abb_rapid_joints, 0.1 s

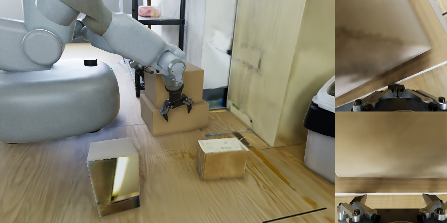R joints -37 40 -22 75 -14 0 -42, 444 -272 77, 23 35 -91, 96 7 27, 97. L joints 54 -78 16 -82 69 20 43, 427 -45 80, 49 -27 -83, -78 28 -56, 0. Camera 159 -1120 507, 25 88 -41, 96 -27 1
T_ROB_R: MoveAbsJ [-37.2,39.8,-22.5,74.6,-14.5,0.0,-42.4], vmax, fine, tool0;
T_ROB_R: g_MoveTo 96.6;
T_ROB_L: MoveAbsJ [54.0,-77.9,15.6,-82.5,69.2,20.4,42.8], vmax, fine, tool0;
T_ROB_L: g_MoveTo 0.0;

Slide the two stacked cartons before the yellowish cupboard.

T_ROB_R: MoveAbsJ [-37.5,38.4,-21.6,73.1,-13.1,2.4,-42.3], vmax, fine, tool0;
T_ROB_L: MoveAbsJ [50.6,-80.4,20.2,-79.6,68.0,20.9,41.4], vmax, fine, tool0;
